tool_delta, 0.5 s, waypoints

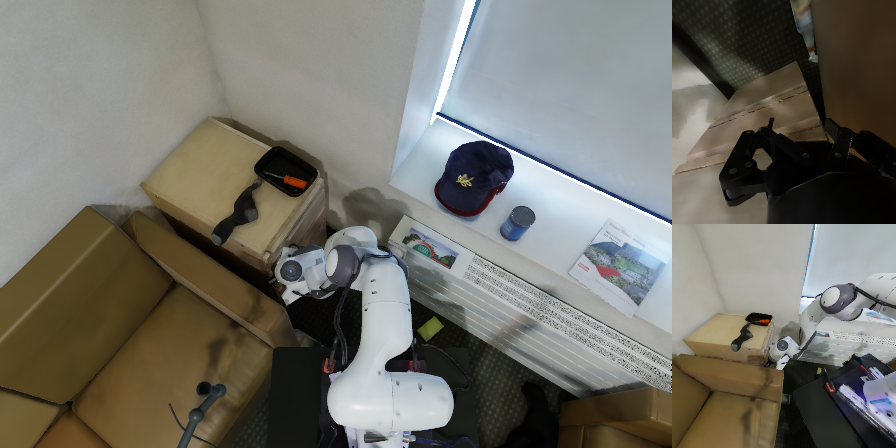R -218 1604 599, -20 93 31, -83 0 -56, 89. Camera 1365, 0 89 46, 100 0 0

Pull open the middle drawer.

R488472505499502499501
